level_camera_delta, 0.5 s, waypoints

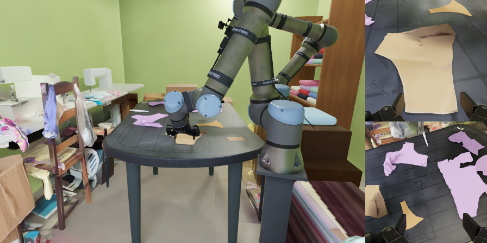R 235 -38 1525, -46 88 14, 32 1 95, 88. L 11 363 1053, 15 71 69, 98 -2 -19, 87. Camera 387, 0 26 97, 100 0 0

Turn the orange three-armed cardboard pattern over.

L501525499501500500501
